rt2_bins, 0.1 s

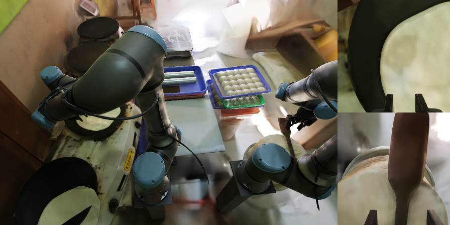R 224 -539 144, -7 2 -100, -13 -99 -1, 57. L 365 569 208, 7 -3 -100, 76 -64 7, 28. Camera -260 182 1013, 60 -6 -80, -10 -99 0

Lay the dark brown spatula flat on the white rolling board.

0 128 128 128 129 129 129 90 128 128 128 128 128 128 175
